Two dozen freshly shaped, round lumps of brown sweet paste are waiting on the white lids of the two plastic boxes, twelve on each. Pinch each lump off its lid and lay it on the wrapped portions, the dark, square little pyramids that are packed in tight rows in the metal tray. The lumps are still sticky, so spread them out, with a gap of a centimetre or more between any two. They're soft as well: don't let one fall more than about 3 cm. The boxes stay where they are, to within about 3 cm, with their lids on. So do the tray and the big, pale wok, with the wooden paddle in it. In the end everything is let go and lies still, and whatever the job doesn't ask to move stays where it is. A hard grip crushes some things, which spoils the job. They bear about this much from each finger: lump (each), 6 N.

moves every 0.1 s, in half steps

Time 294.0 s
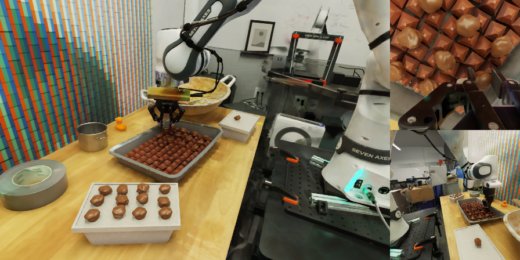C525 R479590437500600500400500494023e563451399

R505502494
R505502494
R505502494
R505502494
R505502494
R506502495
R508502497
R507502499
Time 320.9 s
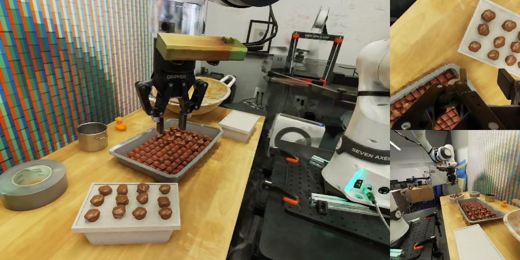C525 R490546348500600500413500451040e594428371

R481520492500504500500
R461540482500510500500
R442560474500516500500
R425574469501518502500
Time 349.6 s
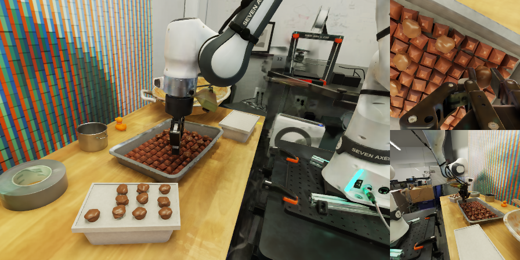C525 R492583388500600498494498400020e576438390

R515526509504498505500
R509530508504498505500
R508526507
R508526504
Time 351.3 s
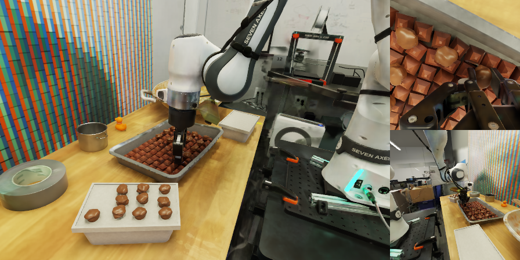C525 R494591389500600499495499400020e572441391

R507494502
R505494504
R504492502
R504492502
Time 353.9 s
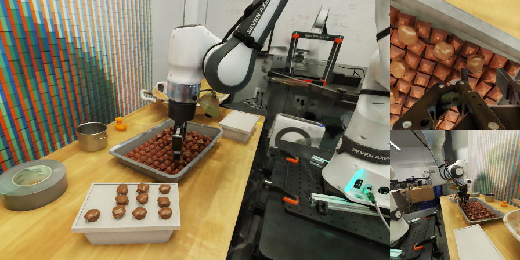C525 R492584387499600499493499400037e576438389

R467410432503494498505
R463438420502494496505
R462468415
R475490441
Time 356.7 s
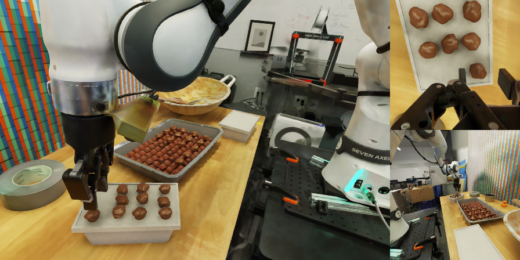C525 R459573324499600496500496400042e556454371

R483522498509502498500
R483522498509502498500
R487520503509502498500
R489518506509502498500
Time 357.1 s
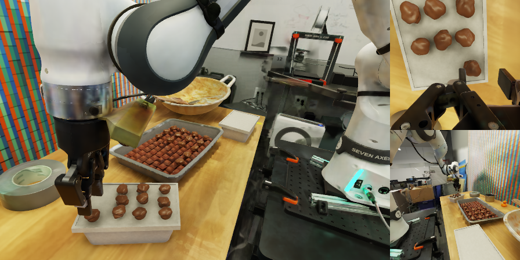C525 R457574322499600496500496400042e555455370

R491518512509502498500
R494516515509502498500
R494516515509502498500
R495516514509502498500
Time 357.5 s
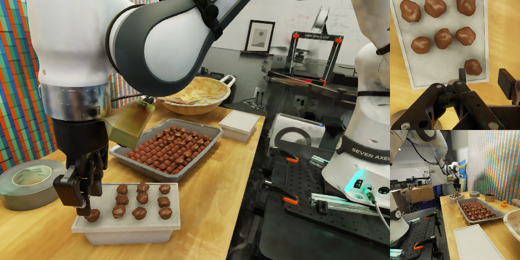C525 R457574323500600497499497400042e555456370

R496514511508502497500
R496510505
R498506501
hold
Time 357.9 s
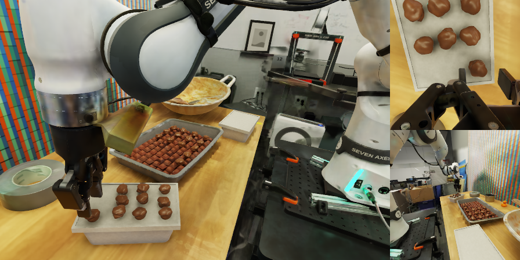C525 R456576324501600500498500400042e553458369

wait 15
R493512501500498503500
R484528499498498504500
R484540499
R483552498
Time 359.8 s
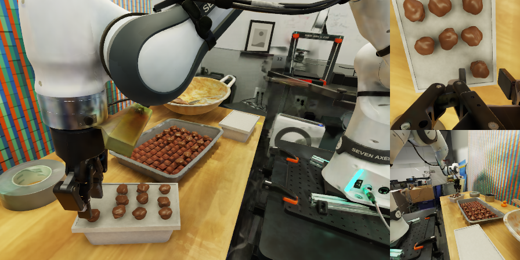C525 R456578324501600501498501400042e553459369

R489546496
R497536492500500503500
R495522491500500503481
R493512491498500504481
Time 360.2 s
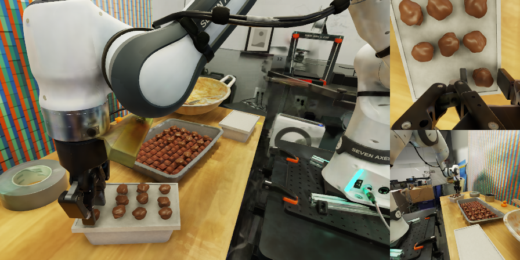C525 R457582324502600501499501400039e552460369

R489510493498500504484
R489508496498500504492
R489508496
R489508496
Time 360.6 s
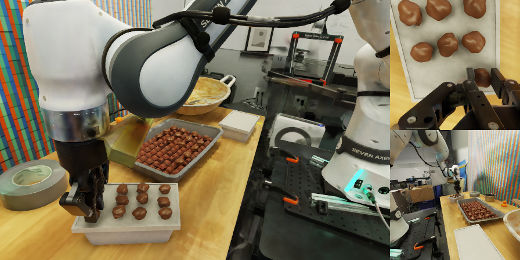C525 R457582324502600501499501400023e552460369

R489508496
R492510496
R495508496
R495508496
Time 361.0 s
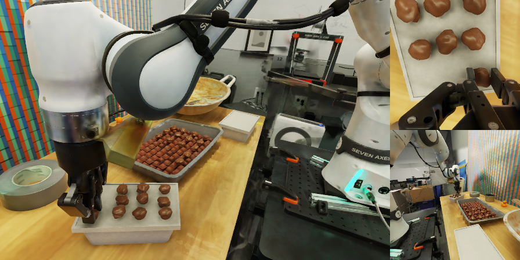C525 R456582324501600500499500400023e551461369

R498504497
R499490498
R499474498
R499454498
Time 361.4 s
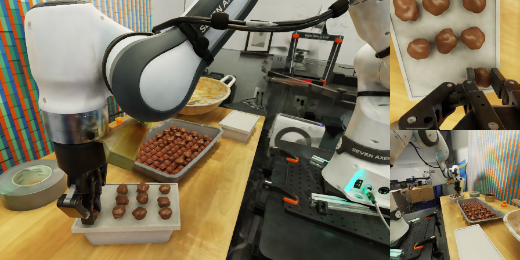C525 R456583324501600500499500400023e551461369

R500436500
R503440500
R508450501
R517464502
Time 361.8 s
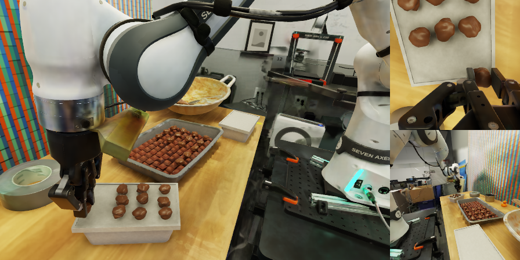C525 R453578323497600499499499400023e552459369

R521474504502500493500
R521478504502500493500
R521478504501500492500
R520478502501500494500
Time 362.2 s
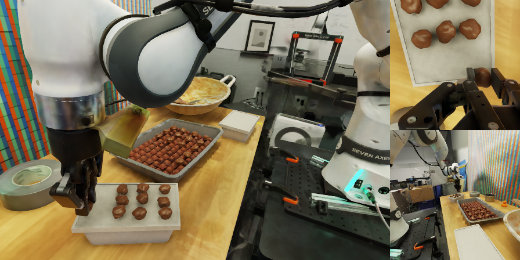C525 R454576323499600500499500400023e553459369

R514482502
R508490501
R507498502
R505504504
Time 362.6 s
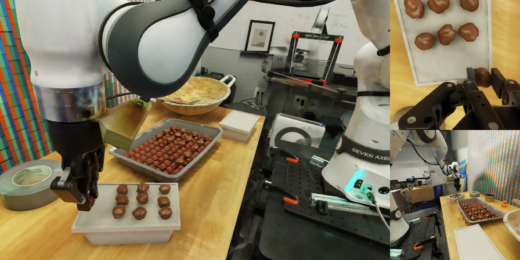C525 R455574323500600501499501400023e554457369

R504506502
R500504500
hold
R496500495
R495500496
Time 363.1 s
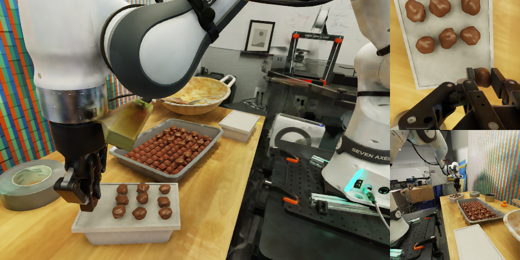C525 R456575324501600500498500400023e554457369

R496500498
R496500498
R494500499
R494500499
R494500499
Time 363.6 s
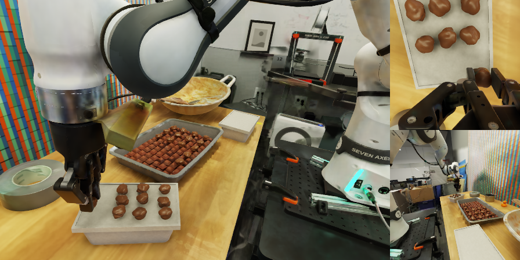C525 R456574324501600500499500400023e554457369

hold
hold
hold
hold
R515502526500508500500
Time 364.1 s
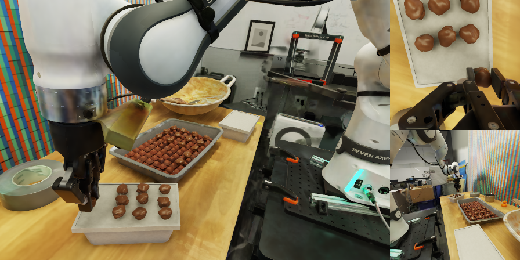C525 R456574324500600500499500400023e554457370

R530504552500514500500
R533504553500514500500
R544500570502516499500
R552498574503518500500
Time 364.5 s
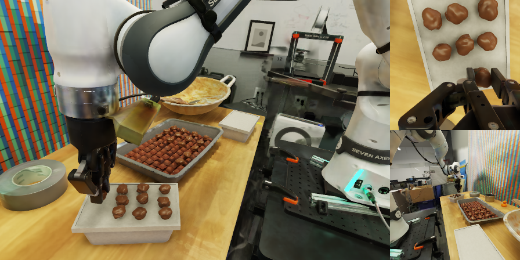C525 R458576330501600499494499400023e556455372

R560496580503520500500
R549494560503516500500
R553494562503518500500
R555494564503518500500
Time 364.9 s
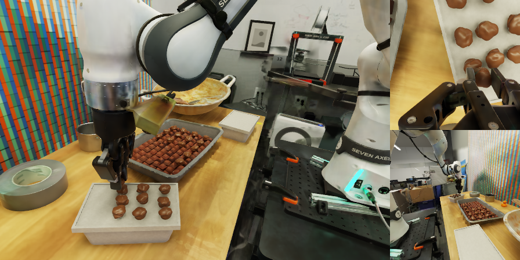C525 R465576341501600499487499401023e561449376

R560496575503520500500
R549494556504516502500
R549494560504516502500
R551494562502518503500
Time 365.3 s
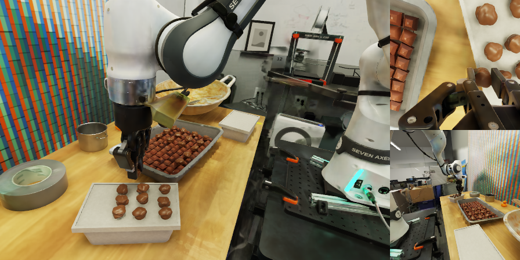C525 R471577351501600499481499402023e565445379

R558494571501520502500
R546494556501516502500
R547492560503516500500
R547492560503516500500
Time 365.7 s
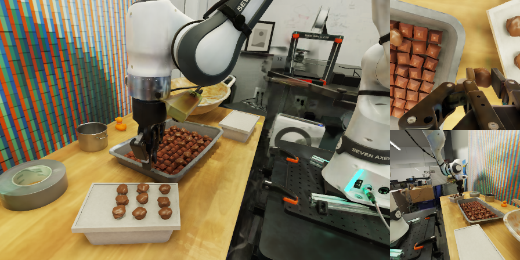C525 R477577360501600499474499403023e569441381

R553492568501518502500
R542492551501514502500
R543502555501512502500
R543512555501512502500
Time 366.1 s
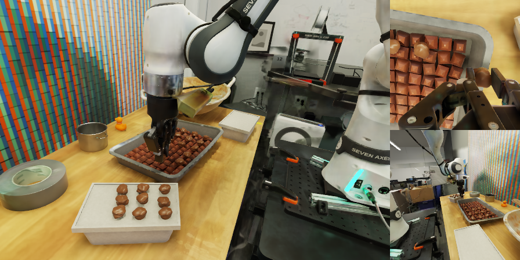C525 R484578371501600499465499406023e574438382

R545520558501514502500
R536514546501510502500
R518524529
R503528513501502504500
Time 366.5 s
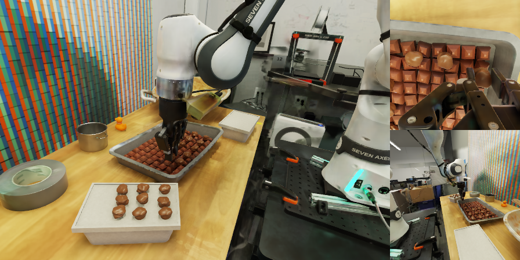C525 R489582379500600499460499408023e575438384

R495534504
R491540502
R489536499
R488534497
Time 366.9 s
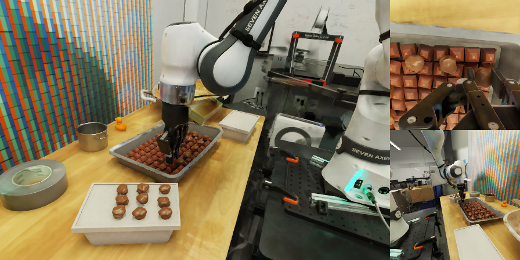C525 R490585380499600498459498409023e574439385

R486532495504496502500
R486530495504494502500
R486530495
R492524493503496498500
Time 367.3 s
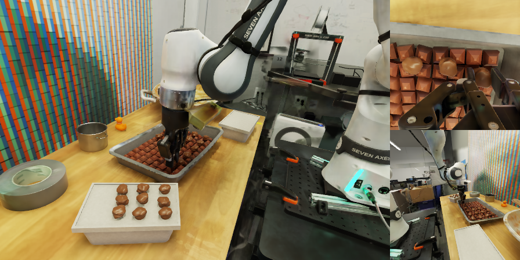C525 R490588380499600498460498408023e572440386

R498518491
R497512490
R495510491
R494508492
R494508495
R494508495
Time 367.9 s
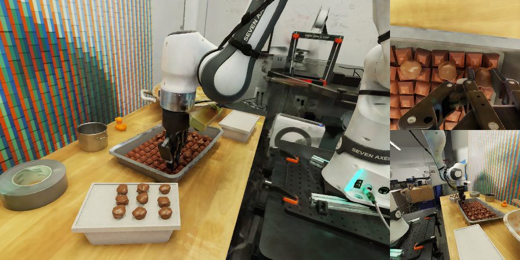C525 R490589379499600498460498408023e571441386

R494508495
R494508495
R492506496
R492504499
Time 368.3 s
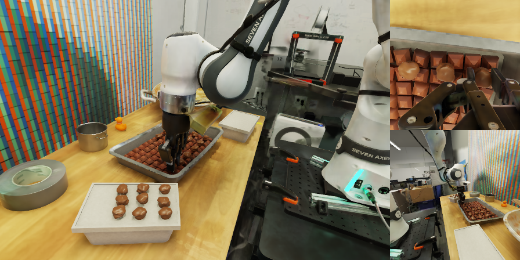C525 R490590378499600499462499408023e571441385

R491502502
R494500502
hold
hold
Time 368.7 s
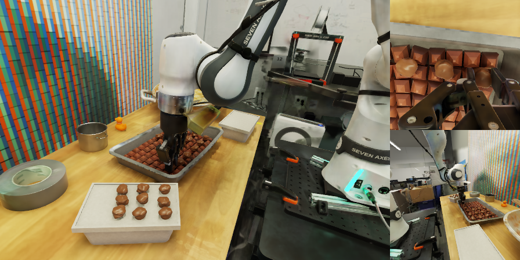C525 R489590379499600500461499408023e570442385

hold
hold
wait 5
R503500500500500497512
R503498500500500497512
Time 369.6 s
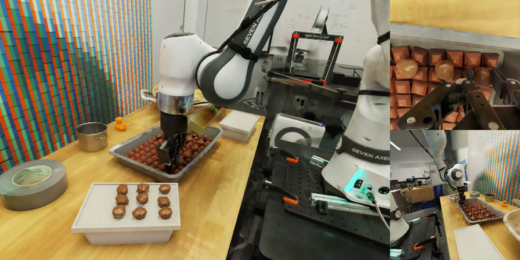C525 R489590379500600500461500408029e570442385

R500498500500500500510
hold
hold
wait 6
R499464498500510500500
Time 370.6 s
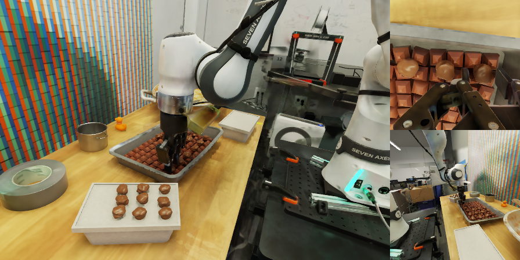C525 R489590379500600500461500408035e570441385

R499430498500518500500
R482402471500526500500
R470386445499530498500
R460408422499528498505
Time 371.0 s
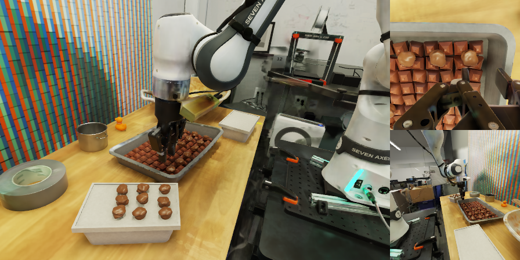C525 R486581377499600501452500412035e574438383

R455440413498526497505
R454472412498524497500
R465494436496518495500
R459506438495518494500
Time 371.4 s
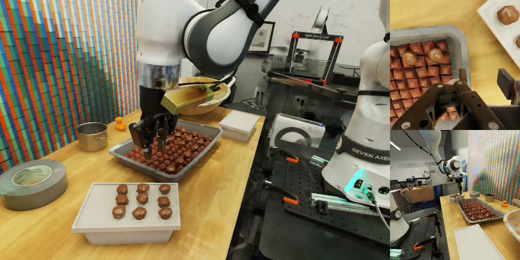C525 R479571363497600501442500418040e575437378

R454512437495518494500
R446514430496520495500
R452514438496516495500
R457520445498514494500
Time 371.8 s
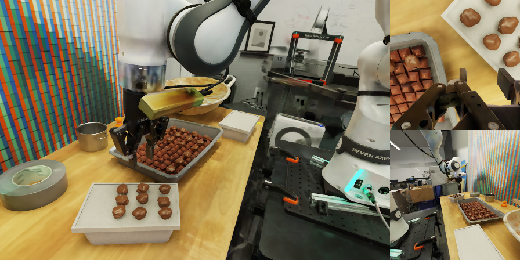C525 R472571353498600500436499423040e571440376

R463526458498512494500
R464528467499512496500
R469528473501510494500
R474526480501508494500
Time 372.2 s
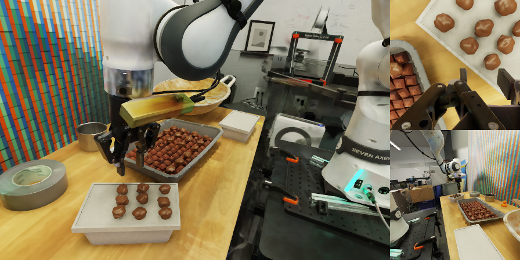C525 R468572347498600499432498427040e567443374

R478524484502506496500
R480522488502506496500
R483522491502506496500
R485520491502506496500
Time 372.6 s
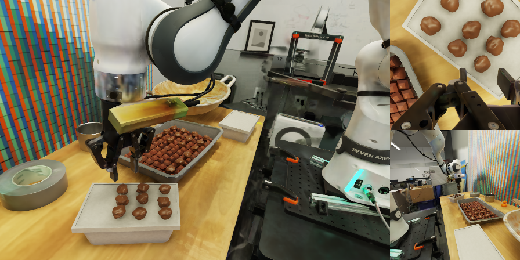C525 R466573344498600499430498429040e564446373

R485520491502504496500
R488520494
R492518499
R495518504
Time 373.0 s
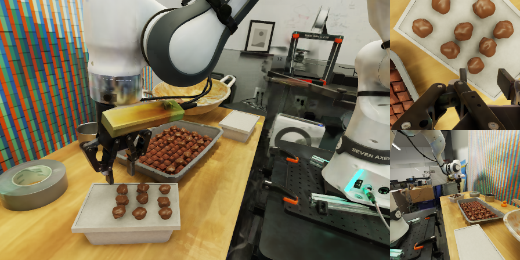C525 R464574342499600499429498430040e563447372

R498516507
R498516507
R498516507
R496514505
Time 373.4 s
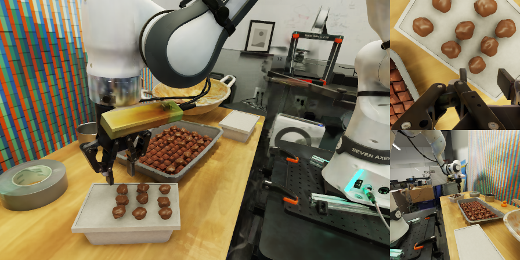C525 R464575343500600500429499430040e562447372

R497510502
R498506501
hold
hold
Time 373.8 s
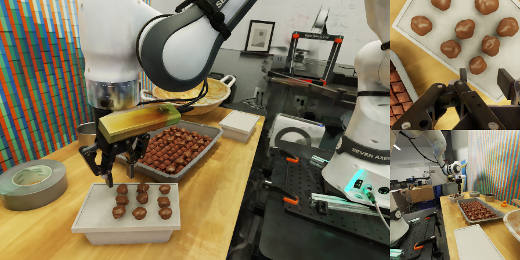C525 R464576343500600500429500430040e561449372

R502496499
R503496500
R503496500
R503498500
R503498500
R503498500
R503498500
R503498500
R503498500
R503498500
R503498500
R503498500
R503498500
R503498500
R503498500
R494512502500500503500
R487528503
R487540503
R487552500
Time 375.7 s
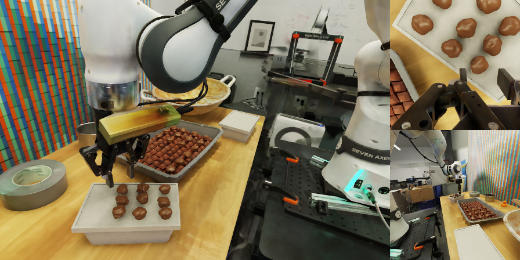C525 R464577343501600501429501430040e561449372

R492548496
R497538492498500501500
R495528491497500502481
R492518493498500504481
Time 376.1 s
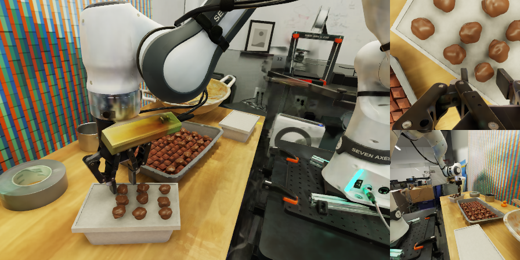C525 R465581343502600501429502430033e559450372

R491514495498500504484
R489514496498500504493
R489514496
R488514497
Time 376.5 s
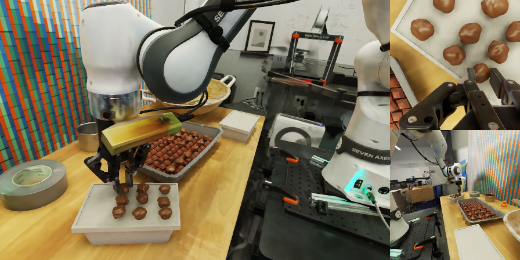C525 R465581343502600501429502430021e559451372

R489514496
R490514497
R493512498
R495508496
